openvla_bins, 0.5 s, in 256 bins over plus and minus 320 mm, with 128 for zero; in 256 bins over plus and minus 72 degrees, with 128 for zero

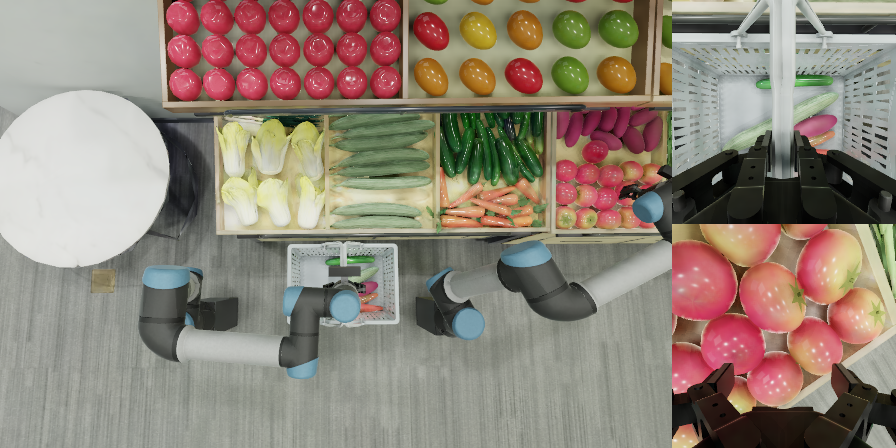R 1005 -66 1314, 11 16 98, 82 55 -18, 85. L 25 193 1241, 0 -4 100, 100 -1 0, 17. Camera 1651, 0 -14 -99

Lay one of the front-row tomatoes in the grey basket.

136 135 128 127 130 133 255 128 128 128 128 128 128 0
